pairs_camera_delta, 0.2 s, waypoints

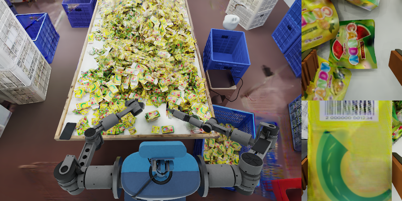R 140 68 1234, -73 -36 57, 54 19 82, 55. L -111 49 1371, 5 14 99, 99 11 -7, 57. Camera 1238, 0 -54 -84

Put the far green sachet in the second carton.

R: position x=-5 y=-8 z=-8 rotation rx=-4.1 ry=-8.8 rz=+8.1 grip=-3 | L: position x=-3 y=-1 z=+0 rotation rx=+0.2 ry=+0.3 rz=+0.4 grip=-1
